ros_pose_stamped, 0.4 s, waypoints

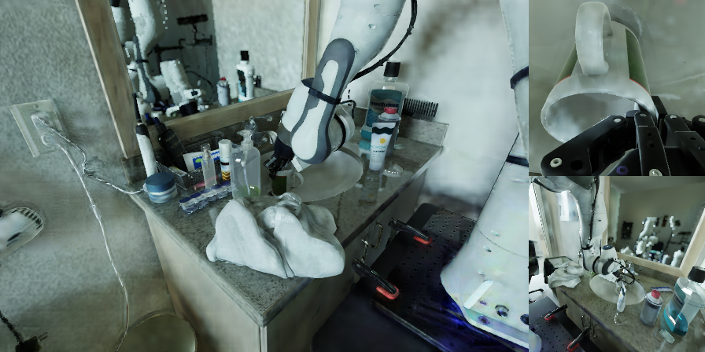R 584 -42 -44, 43 -4 -90, 3 100 -3, 9. Camera 65 528 396, 61 -62 -50, -72 -69 -2
pose: {position: {x: 0.5836, y: -0.0417, z: -0.0439}, orientation: {x: 0.012, y: 0.975, z: -0.017, w: 0.220}}
gripper: {position: 0.0090}

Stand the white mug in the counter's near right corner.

pose: {position: {x: 0.5164, y: -0.0645, z: 0.1188}, orientation: {x: 0.022, y: 0.972, z: -0.021, w: 0.235}}
gripper: {position: 0.0000}
